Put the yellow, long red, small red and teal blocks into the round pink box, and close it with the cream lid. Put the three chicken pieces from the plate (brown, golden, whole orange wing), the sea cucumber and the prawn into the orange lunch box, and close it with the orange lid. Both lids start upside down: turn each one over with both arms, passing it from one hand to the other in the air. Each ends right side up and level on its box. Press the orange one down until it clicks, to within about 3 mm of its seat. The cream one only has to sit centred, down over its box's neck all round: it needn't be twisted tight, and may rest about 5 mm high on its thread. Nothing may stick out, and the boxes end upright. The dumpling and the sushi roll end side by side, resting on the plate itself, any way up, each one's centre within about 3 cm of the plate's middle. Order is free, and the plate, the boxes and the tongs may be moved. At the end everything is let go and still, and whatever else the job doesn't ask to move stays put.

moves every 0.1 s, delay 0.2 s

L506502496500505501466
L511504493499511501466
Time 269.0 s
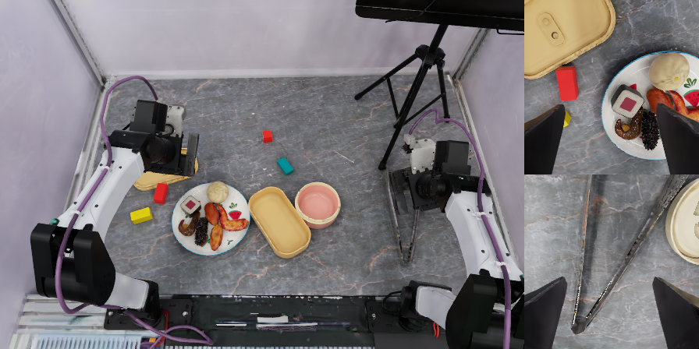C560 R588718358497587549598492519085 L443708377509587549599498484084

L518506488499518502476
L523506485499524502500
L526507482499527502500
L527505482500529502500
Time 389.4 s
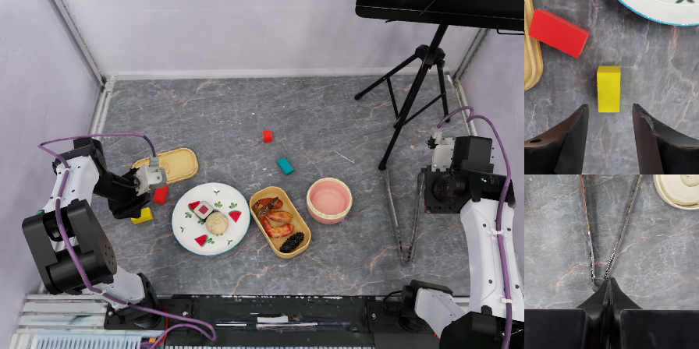C560 R590703348502589546600499497000 L417726357540590516534501406040

L504497501500502496500
L506496501500502496500
L506496500499501496500
L506496500499501496500
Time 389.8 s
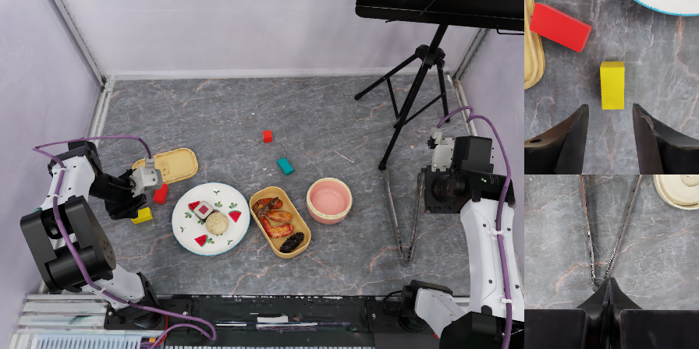C560 R590703348502589546600499497000 L415727358541590516532502405040

L506496500499500496500
L506496499499500496500
L505498498499500497500
L503499498
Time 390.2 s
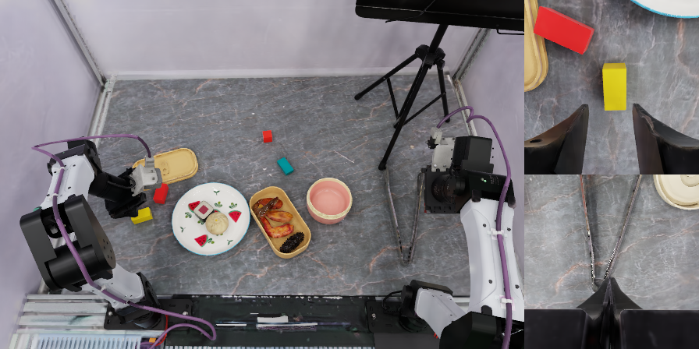C560 R590703348502589546600499497000 L416726358543589517531503405040

L502500498
hold
hold
hold
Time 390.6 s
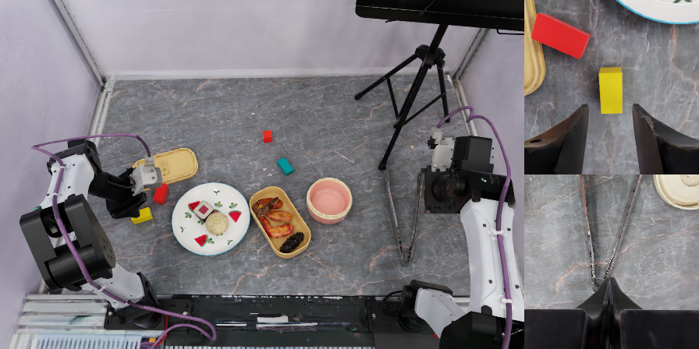C560 R590703348502589546600499497000 L417726358545588515531501405040

hold
L499508500
L499515500500499501500
L499516500
L500520499
L499520499
L499520498
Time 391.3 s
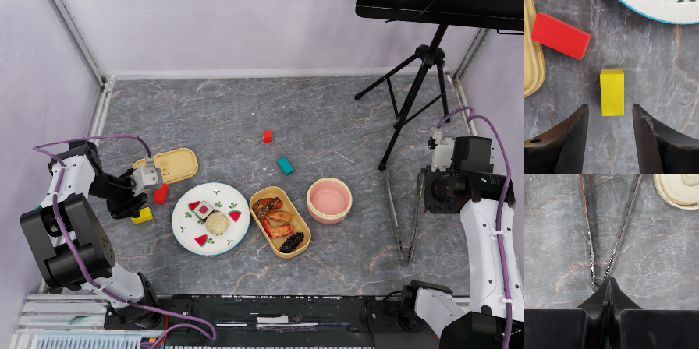C560 R589703348502589546600499497000 L416728358545588516531501405040

L499519498
L499516498
L500516498
L500516498
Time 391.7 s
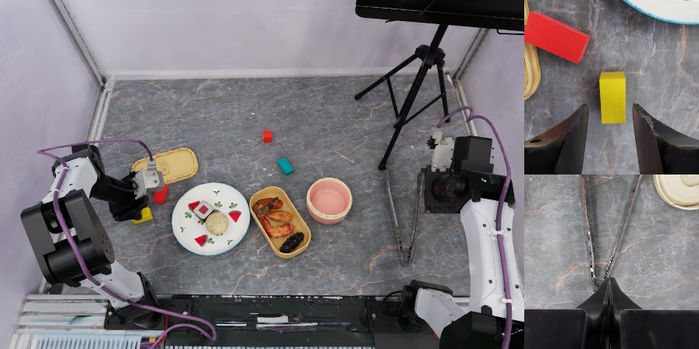C560 R590703348502589546600499497000 L416731358545588516531501405040

L500517497
L500515497
L500512497
L500509496
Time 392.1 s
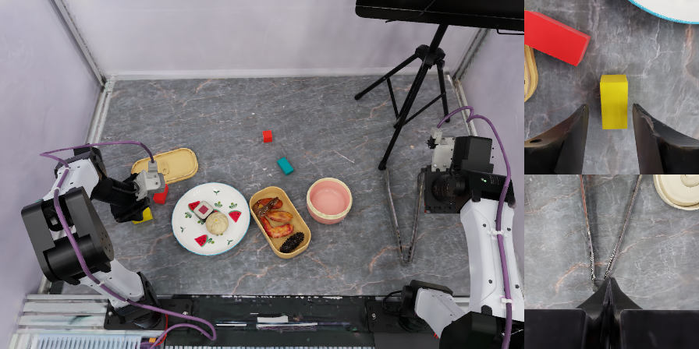C560 R590703348502589546600499497000 L416734359545588516531501405040

L500508496
L500508495
L501506496
L500504498
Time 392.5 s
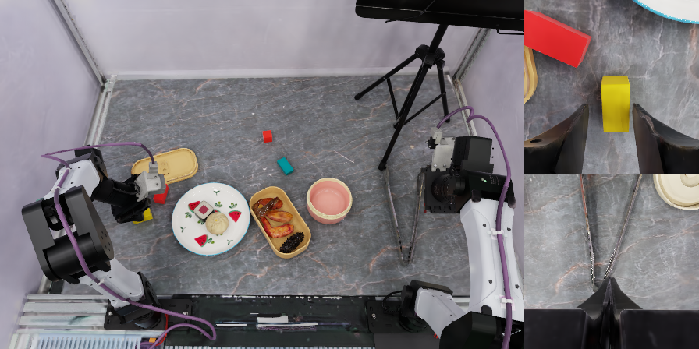C560 R590703348502589546600499497000 L416735359545588516531502405040

L499502499
L499501499
hold
hold
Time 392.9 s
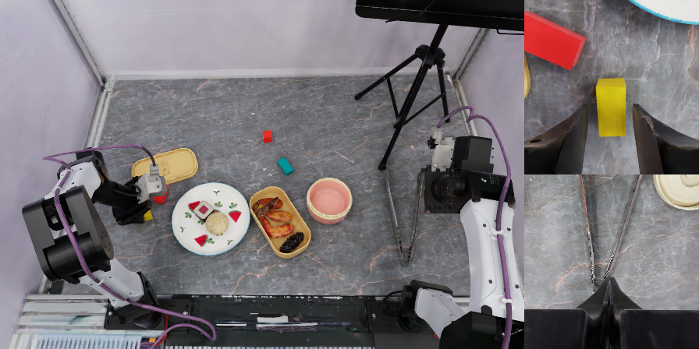C560 R590703348502589546600499497000 L417736358545588516531502405040

hold
hold
hold
hold
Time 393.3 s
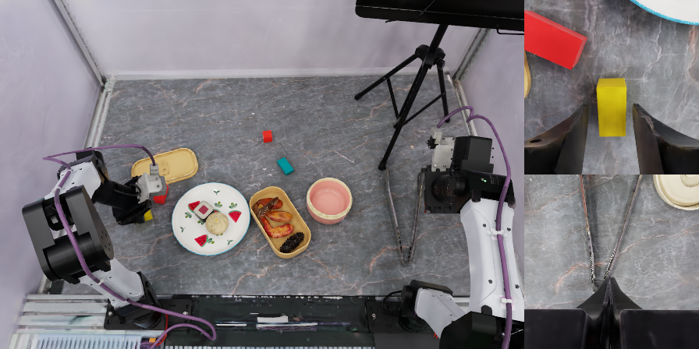C560 R590703348502589546600499497000 L416736358545588516532501405040

hold
L499500499499500500460
L499500499499500500460
L500500499499500500474
L500500500500500500477
L500500500500500500477
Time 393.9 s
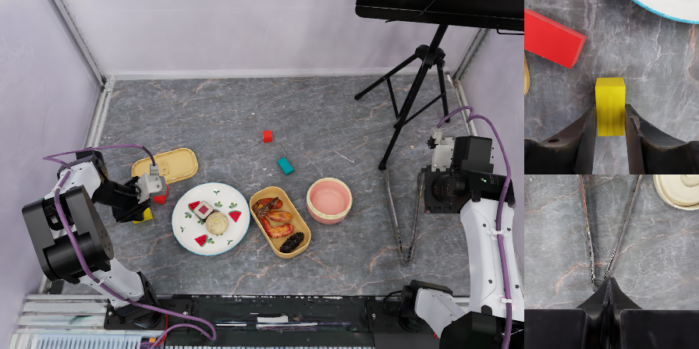C560 R590703348502589546600499497000 L416736358544588516532501405024

L500500500500500500477
L500484500
L500467499
L511449500
L521434504501501501490
L536443503501500502490
L546460499
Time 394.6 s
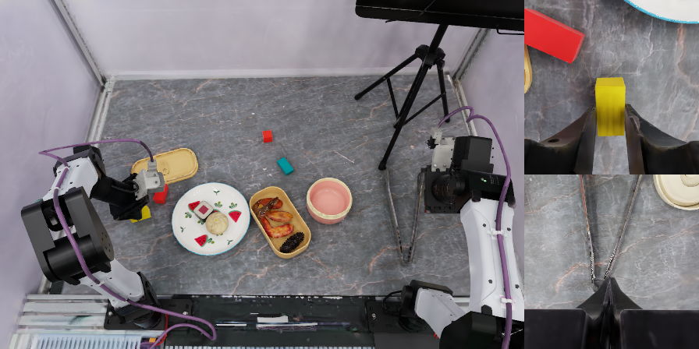C560 R590703348502589546600499497000 L417730358544588514532499405024

L549477495497498501490
L533486496498496501490
L531489499499495501490
L533490502500495502490
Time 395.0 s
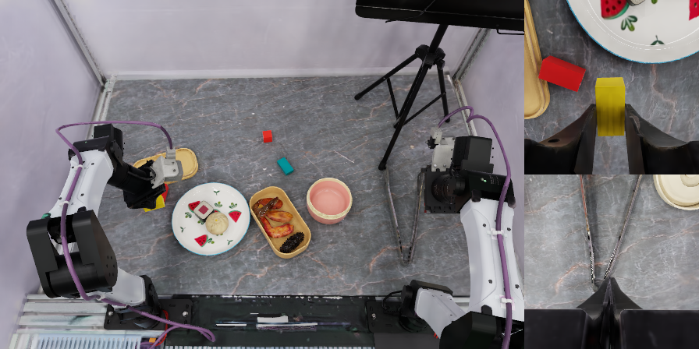C560 R590703348502589546600499497000 L430719358543589511528499404024

L541490503501496502490
L534490505503497501490
L533489508504495500490
L534488510505494500490
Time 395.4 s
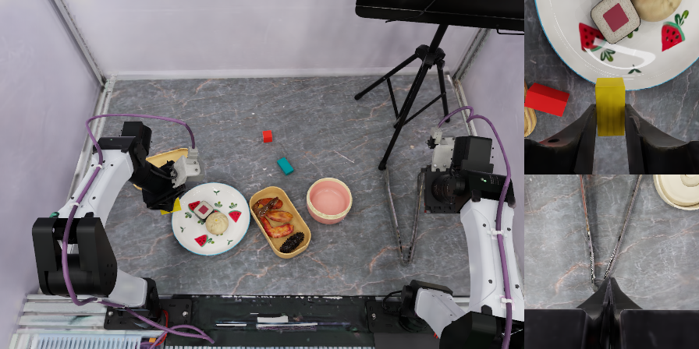C560 R590703348502589546600499497000 L442719356541591506528493404024

L542487511505495501490
L536487511506497500490
L536486515506496499490
L538486517506495498490
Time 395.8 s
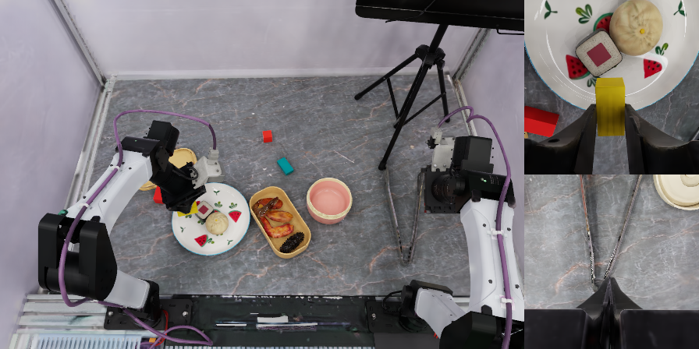C560 R590703348502589546600499497000 L452719354539592504529492405024

L546486518506496498490
L540487516506497498490
L539487517506496497490
L541486517506495497490
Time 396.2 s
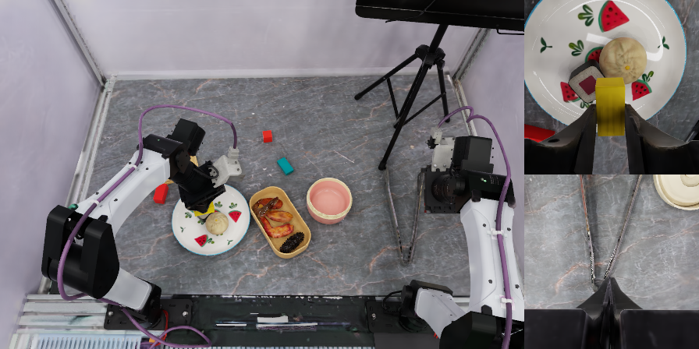C560 R590703348502589546600499497000 L463718354537593503530491405024

L549486517507496497490
L542486515507497496490
L542486515507496496490
L543485516506496496490
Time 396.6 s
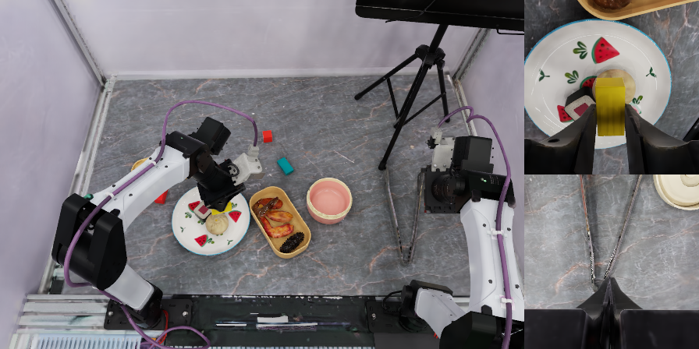C560 R590703348502589546600499497000 L474717355536593503531491405024

L552484517507496495490
L545486515506498495490
L544486513506497494490
L545484514506496494490
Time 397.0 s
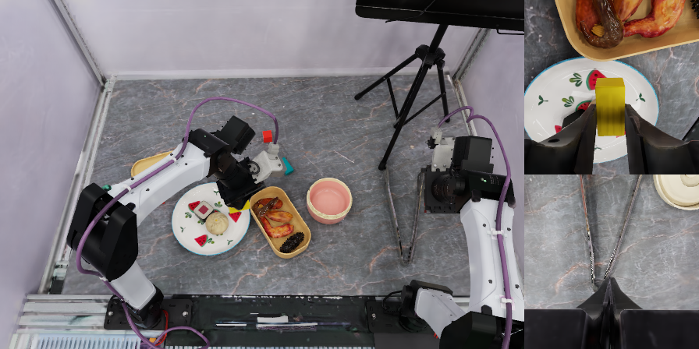C560 R590703348502589546600499497000 L485717356536593504532491406024

L553483514506497494490
L546484512506498494490
L545485512505497493490
L545485512505497493490
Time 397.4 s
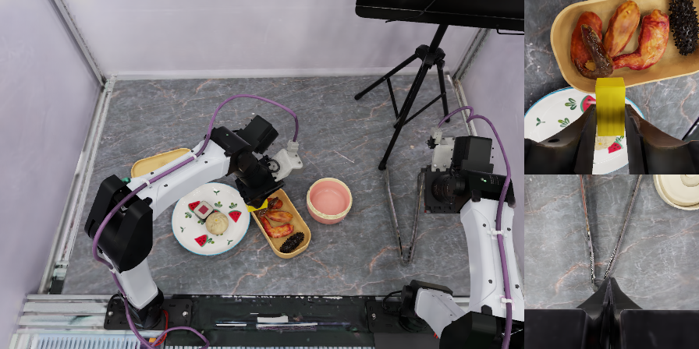C560 R590703348502589546600499497000 L496716356536593504534491406024

L554483513505497492490
L546484509505498493490
L545485507504498493490
L545484508504497493490
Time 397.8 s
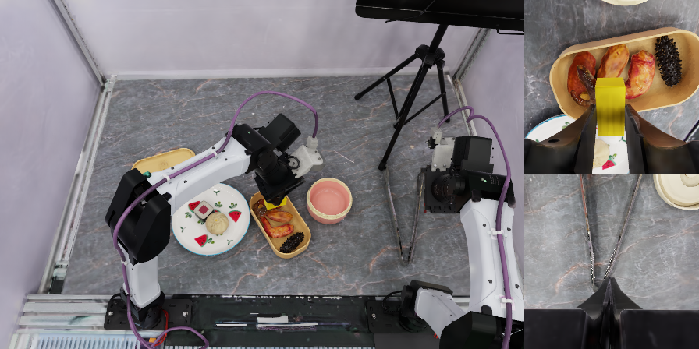C560 R590703348502589546600499497000 L507716358538592505535491407024

L553482510504497492490
L543484507503498493490
L542486504502499494490
L541485503502498494490
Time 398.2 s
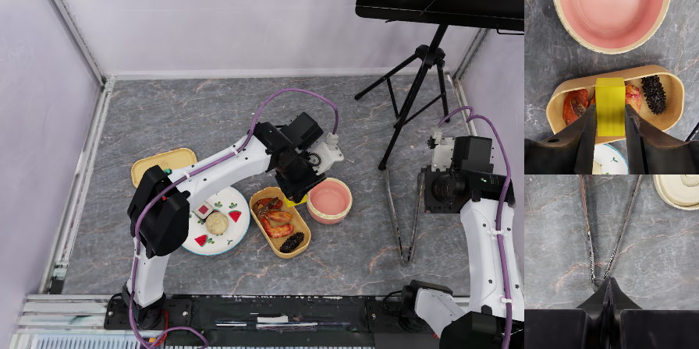C560 R590703348502589546600499497000 L520715359541591506536490407024

L546483505502498493490
L541484503502499494490
L532492501502499495490
L524497502502499495490
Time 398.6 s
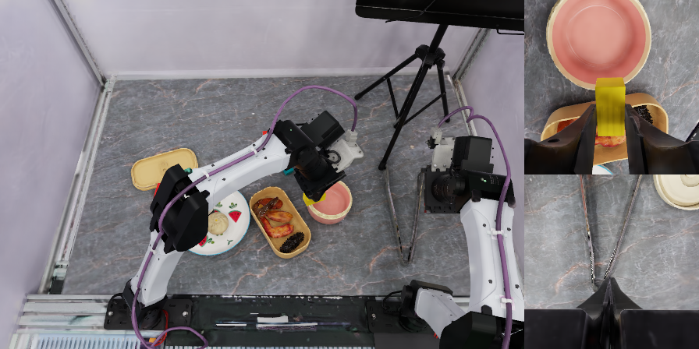C560 R590703348502589546600499497000 L531714359543590506537489408024

L520500502502499495490
L521498504503499494490
L523496505504500493490
L524493506505500492490
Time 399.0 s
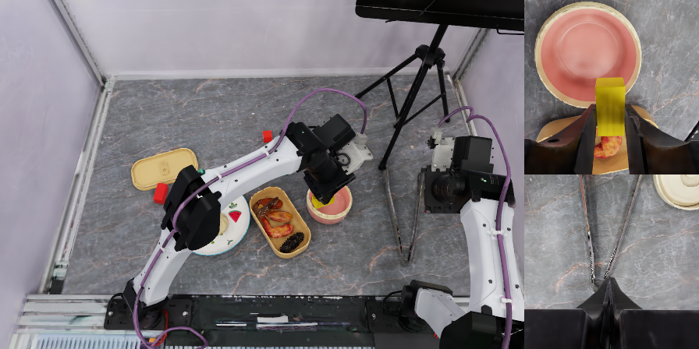C560 R590703348502589546600499497000 L535718358541591504538487409024

L525491507505500492490
L525490507505500492490
L525491508505500492490
L523489507505500492490
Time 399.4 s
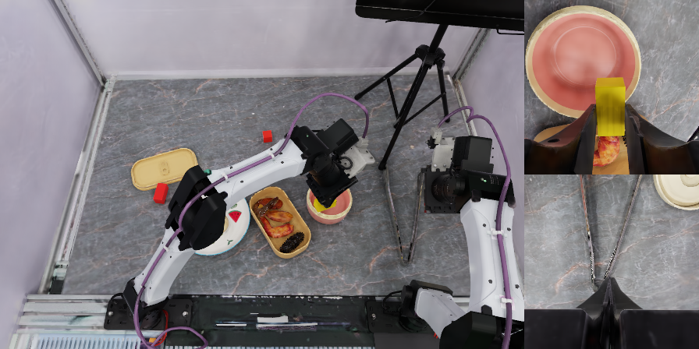C560 R590703348502589546600499497000 L537720358541591503538486409024

L521487507505500492490
L520484507506501491490
L519483507506501491490
L518483507506501491490
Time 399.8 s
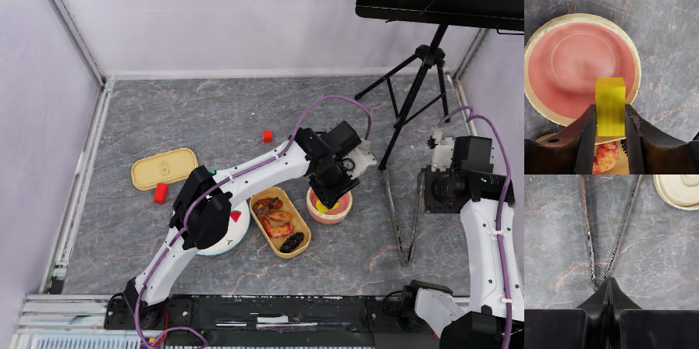C560 R590703348502589546600499497000 L538722358541591503539485409024

L517483506505501492490
L515484505505501493490
L511485504504500494490
L507489503503500496490
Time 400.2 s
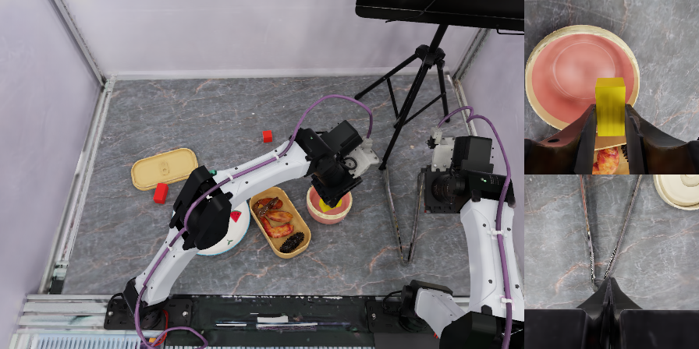C560 R590703348502589546600499497000 L541721359544590505538486409024

L502493502
L499494501
L499494501
L498494501
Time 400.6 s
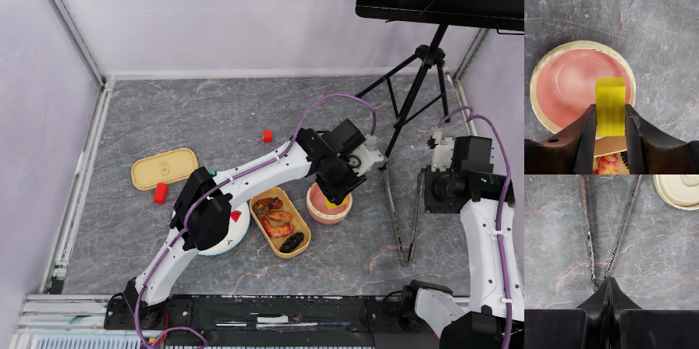C560 R590703348502589546600499497000 L543719360547588507537487408024

L498495500
L498495500
L499495500
L499495500
L499497500
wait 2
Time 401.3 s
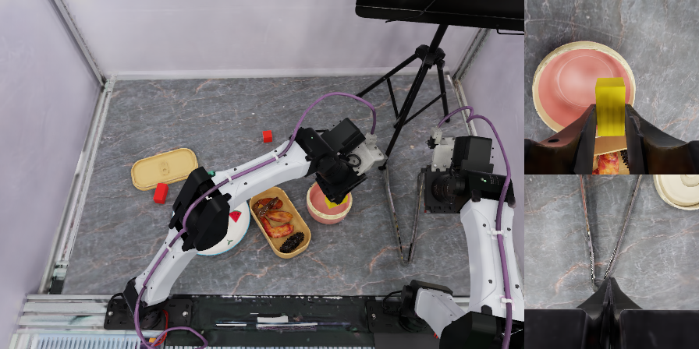C560 R590703348502589546600499497000 L543718360548587508537487408024

hold
L499511500
L499521500
L498521500
L498527500
L500527501
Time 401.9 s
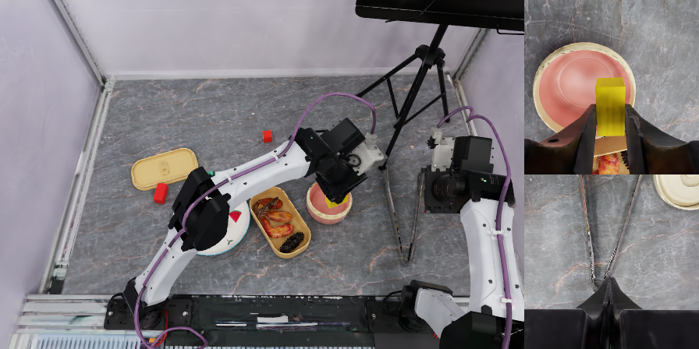C560 R590703348502589546600499497000 L543719360548587508537488408024

L501527502
L500526501
L500524501
L500523501
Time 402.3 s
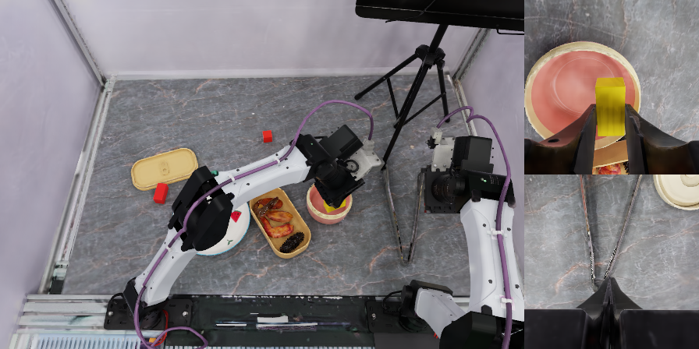C560 R590703348502589546600499497000 L543724360548587508537487408024

L500522501
L499522501
L498525500
L497525499
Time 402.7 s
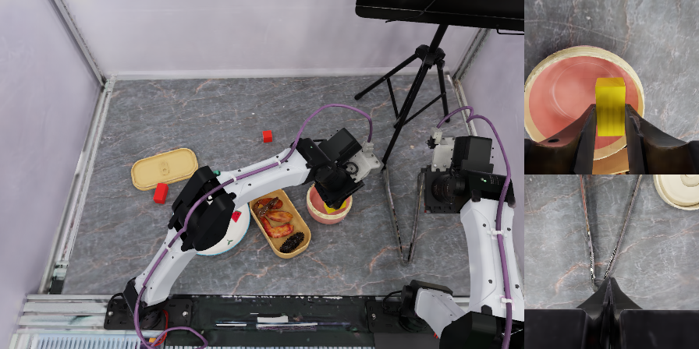C560 R590703348502589546600499497000 L544727360549587508537488408024

L497523499
L497521499
L497520499498499502490
L496520499498499503490
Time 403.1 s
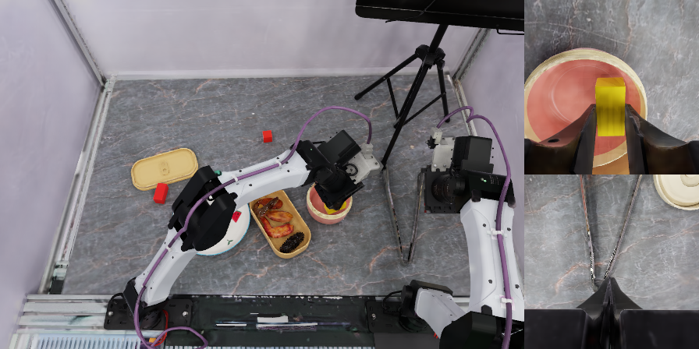C560 R590703348502589546600499497000 L544728360550586509537488408024

L496520498498500503490
L496518498498500503490
L496516499498500503490
L498513500
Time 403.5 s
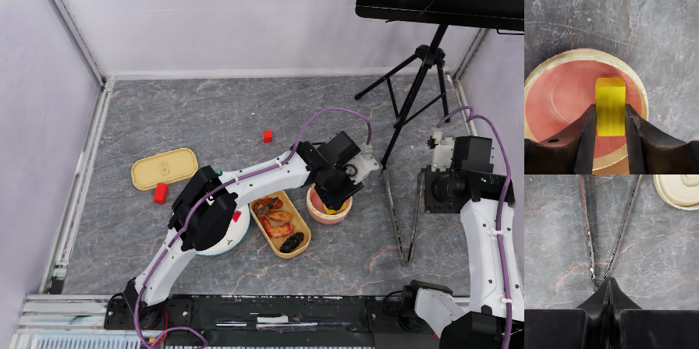C560 R590703348502589546600499497000 L544730360549587508538488408024

L499511500
L499509499
L499505499
hold
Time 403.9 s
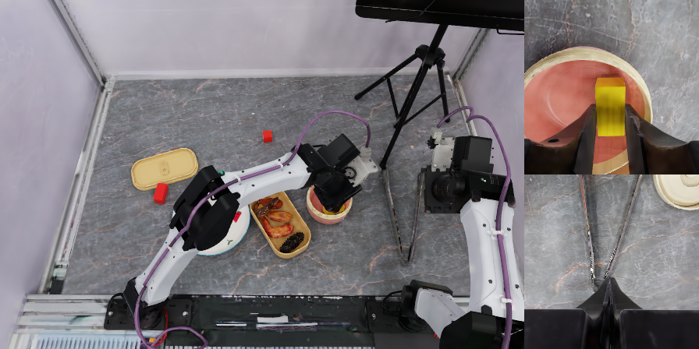C560 R590703348502589546600499497000 L543733360548588507538487408024

L500498500
L500498500
L500498500
L500498500
L500498500
L500498500
hold
L500498500
hold
L500498500500500499514
L500498500500500499508
L500498500500500499507
